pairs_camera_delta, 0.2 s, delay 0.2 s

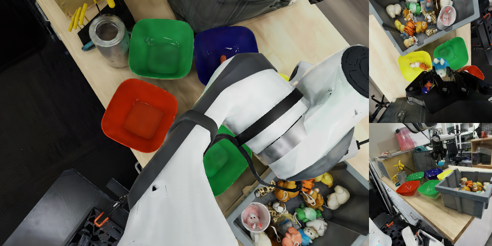R 183 25 629, -5 25 97, -94 31 -13, 38. Camera 863, 0 -19 -98

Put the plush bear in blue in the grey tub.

position x=+41 y=+55 z=-18 rotation rx=+2.8 ry=+1.3 rz=+0.1 grip=-38
